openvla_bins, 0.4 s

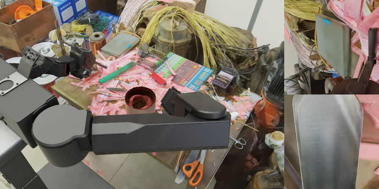R 142 135 1054, 7 63 77, -70 -52 49, 28. L -264 -165 1225, 58 -28 77, -23 85 48, 99. Camera 930, 0 -68 -73

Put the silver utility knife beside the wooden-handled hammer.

118 145 137 129 107 103 0 128 128 128 128 128 128 253
